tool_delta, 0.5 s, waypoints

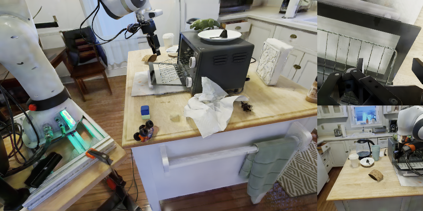R -36 287 856, 22 97 -10, -31 17 94, 76. Camera 404, -6 60 80, 100 9 0

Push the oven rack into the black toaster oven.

R518408535487498529483
